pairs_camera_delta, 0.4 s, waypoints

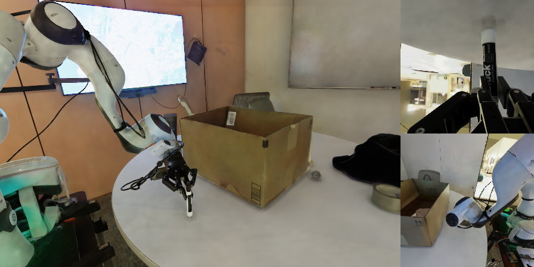R -41 200 641, 40 66 -63, 90 -15 41, 16. Camera 462, -6 -95 -30

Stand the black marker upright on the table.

position x=+4 y=+13 z=+4 rotation rx=-0.1 ry=-0.1 rz=-0.8 grip=-16
